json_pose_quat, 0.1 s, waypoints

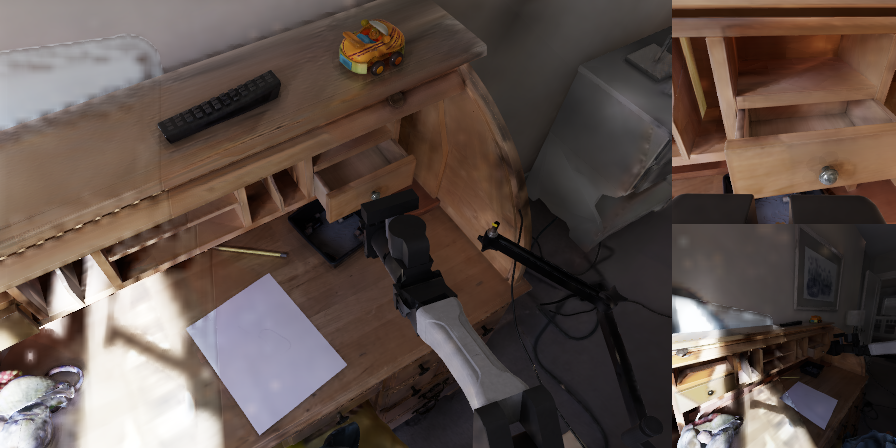R 619 -126 219, 96 -18 -23, -18 -98 1, 0. Camera 166 216 1025, 49 -29 -82, -51 -86 0
{"arm": {"position": [0.619, -0.126, 0.219], "rotation": [0.060, 0.782, -0.069, 0.617], "gripper": 0.000}}

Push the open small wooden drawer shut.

{"arm": {"position": [0.627, -0.130, 0.197], "rotation": [0.063, 0.789, -0.079, 0.606]}}
